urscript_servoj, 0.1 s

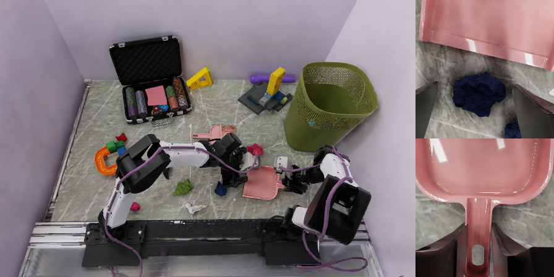R joints -28 73 35 -62 -33 -107, 159 -315 47, 15 55 -82, 97 -25 0, 26. L joints -58 121 77 -11 22 28, 217 -136 23, -4 -67 -75, -100 6 0, 87. Camera -180 9 947, 52 -3 -85, -2 -100 3
servoj([-0.4940, 1.2720, 0.6114, -1.0738, -0.5817, -1.8608]) # right
rq_move(179) # right
servoj([-1.0080, 2.1067, 1.3478, -0.1872, 0.3919, 0.4922]) # left
rq_move(3) # left

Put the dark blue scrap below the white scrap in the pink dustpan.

rq_move(255) # right
servoj([-1.0105, 2.1321, 1.3131, -0.1414, 0.3831, 0.4841]) # left
rq_move(0) # left
